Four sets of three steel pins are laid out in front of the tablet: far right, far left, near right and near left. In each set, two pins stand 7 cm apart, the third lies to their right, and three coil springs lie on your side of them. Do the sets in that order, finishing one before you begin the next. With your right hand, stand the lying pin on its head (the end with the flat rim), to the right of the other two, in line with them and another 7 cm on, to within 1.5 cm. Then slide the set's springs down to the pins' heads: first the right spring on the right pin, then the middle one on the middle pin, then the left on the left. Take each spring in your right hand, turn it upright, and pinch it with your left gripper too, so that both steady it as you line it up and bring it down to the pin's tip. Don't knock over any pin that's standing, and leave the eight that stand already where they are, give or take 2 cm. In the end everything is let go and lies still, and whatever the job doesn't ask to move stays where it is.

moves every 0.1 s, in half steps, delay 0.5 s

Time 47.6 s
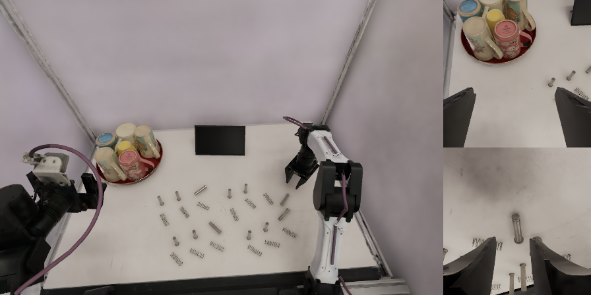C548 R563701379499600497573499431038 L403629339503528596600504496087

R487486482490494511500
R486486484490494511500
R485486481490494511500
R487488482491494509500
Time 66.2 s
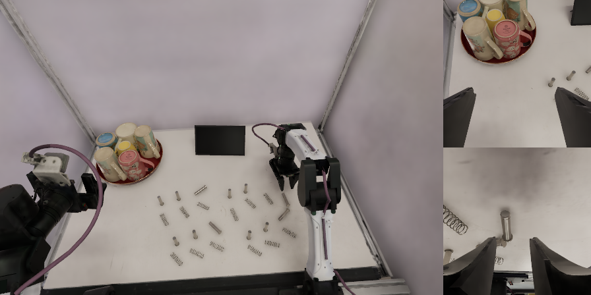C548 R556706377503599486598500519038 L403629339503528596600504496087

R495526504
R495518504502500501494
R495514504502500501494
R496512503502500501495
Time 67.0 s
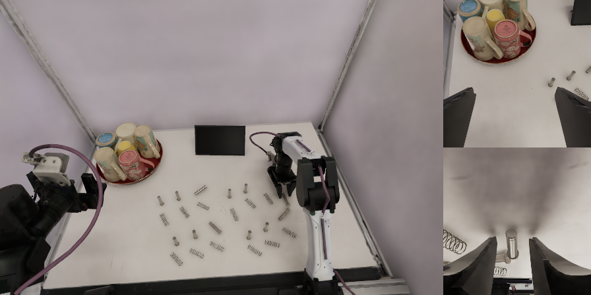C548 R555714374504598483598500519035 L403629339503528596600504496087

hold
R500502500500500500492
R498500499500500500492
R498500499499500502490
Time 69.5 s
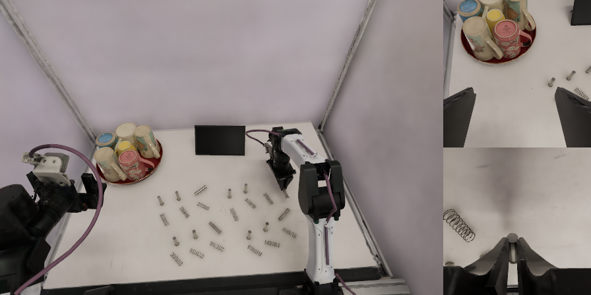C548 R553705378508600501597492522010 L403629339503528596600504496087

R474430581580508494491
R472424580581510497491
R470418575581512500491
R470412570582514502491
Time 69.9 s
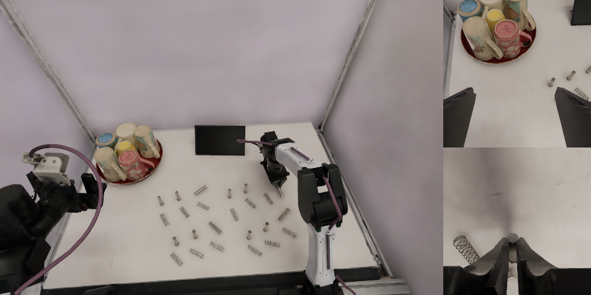C548 R549708383515596524595480522010 L403629339503528596600504496087

R470408561584516508491
R471406555583516509491
R472402546583518514491
R472398542583518518491
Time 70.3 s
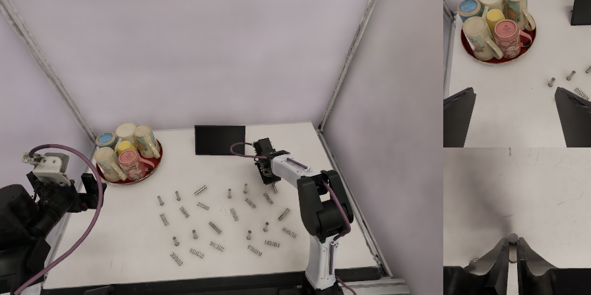C548 R544707388517586548595472517010 L403629339503528596600504496087

R475396530583520523491
R479392523582520525491
R484392514582522529491
R486394509583522532491
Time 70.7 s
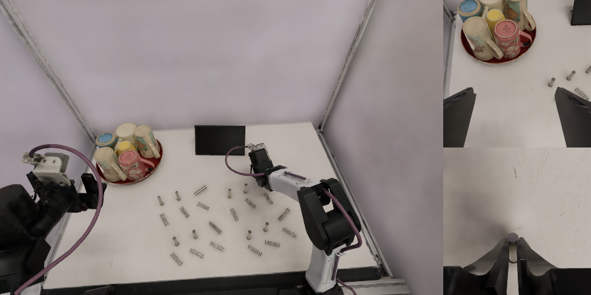C548 R539705390518571569595469507010 L403629339503528596600504496087

R493408501579522534491
R497416501575522534491
R500418509565520531491
R500428518553518528491
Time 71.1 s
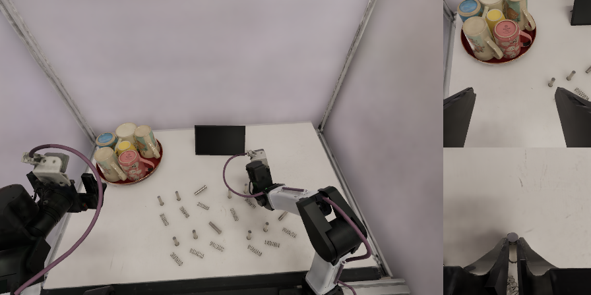C548 R535703388517552583596474497010 L403629339503528596600504496087

R501446521541516521491
R502464517529512517491
R502472513525510513491
R503476511521510511491
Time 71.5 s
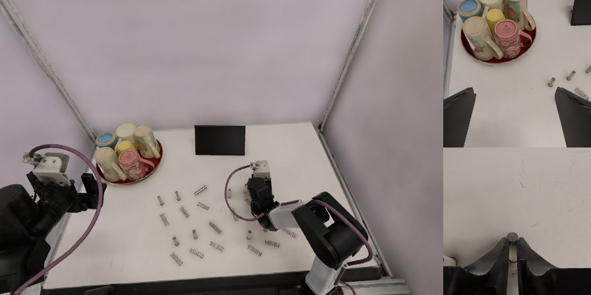C548 R534701384517533593598484488010 L403629339503528596600504496087

R502478510521510511491
R502480510520510510491
R502474510520508510491
R502468513518508509491
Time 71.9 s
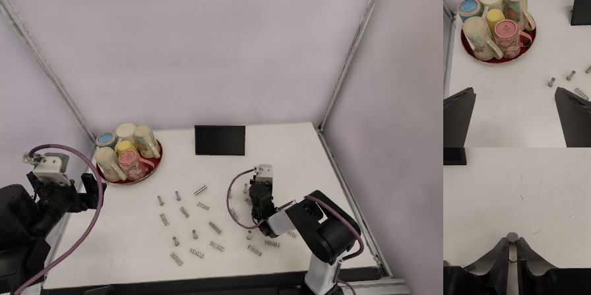C548 R533699384518522596598492483010 L403629339503528596600504496087

R502466513516508508491
R502468513514508507491
R502470513514508507491
R502470513514508507491
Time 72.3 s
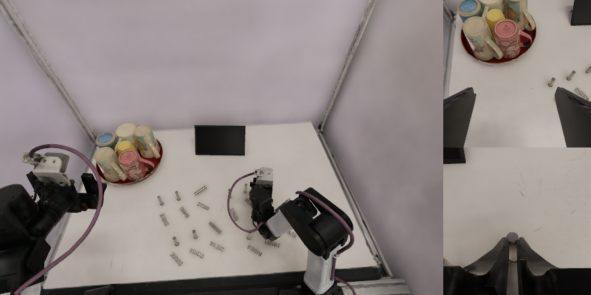C548 R533702384519520596598494482010 L403629339503528596600504496087

R502472510512506506491
R500478509508504506491
R498484508506502505491
R496488507
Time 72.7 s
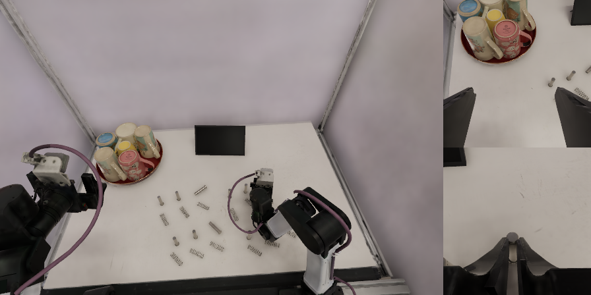C548 R533701384519518597598496482010 L403629339503528596600504496087

R496490507
R495492504
R496496503
hold
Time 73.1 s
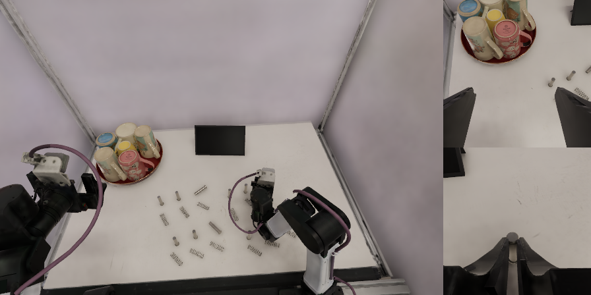C548 R534699384521515597598498479010 L403629339503528596600504496087

hold
hold
hold
hold
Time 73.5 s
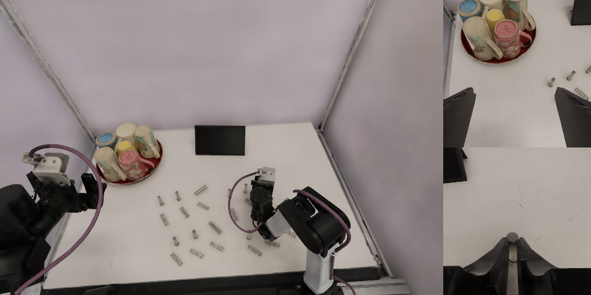C548 R534698385522513597598500478010 L403629339503528596600504496087

R499508502
R501518503
R501524503
R499530502
R497528501
R497518501
R497510501
R498506499
R498506499
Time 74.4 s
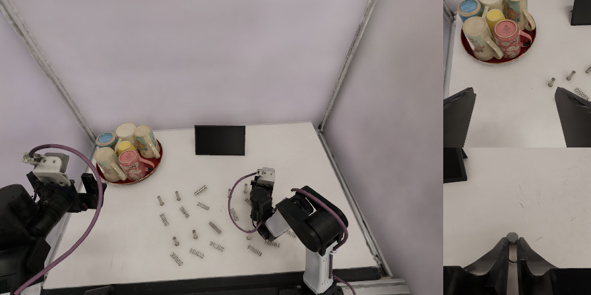C548 R534699385522513597598500478010 L403629339503528596600504496087

R500508500
R500508500
R500508500
R498504499497498496527
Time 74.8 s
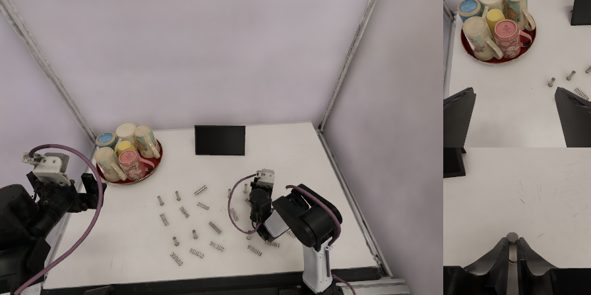C548 R534701386522513597598500478010 L403629339503528596600504496087

R498500499499498497527
R498494499499498497524
R500492500
R501480498
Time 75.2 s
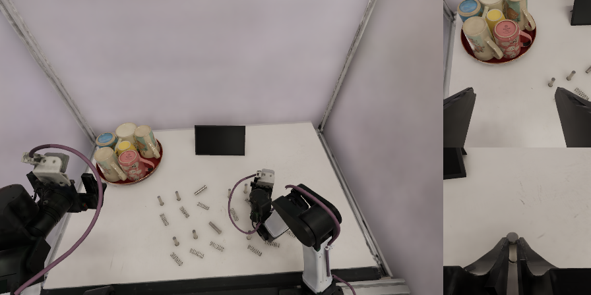C548 R534701386522513597598501478010 L403629339503528596600504496087

R501466498
R498450499
R498440499
R499458497495498497500
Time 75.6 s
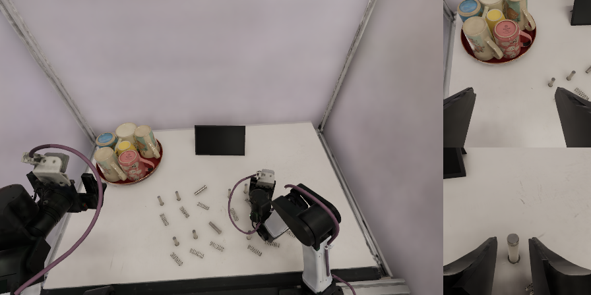C548 R533702386522513597598501478036 L403629339503528596600504496087

R502482496492498494500
R503504495490498493500
R501512494490498493500
R500508496492498494500
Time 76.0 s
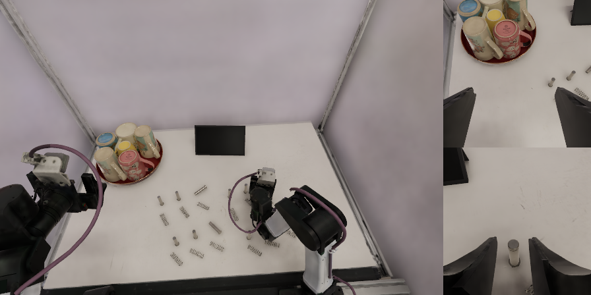C548 R533697386521511597598502478036 L403629339503528596600504496087

R500506496492498494500
R502504496494498495500
hold
R498492499
